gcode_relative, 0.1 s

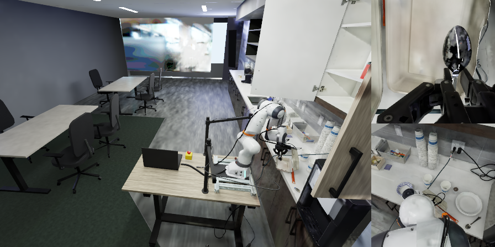R 407 263 76, 16 -5 -99, -96 21 -17, 19. Camera -340 -1300 1191, -13 88 -46, 99 15 0

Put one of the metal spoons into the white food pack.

G91 G1 X-0.7 Y-9.4 Z-1.3 A-0.1 B-0.3 C-1.0 S0.0
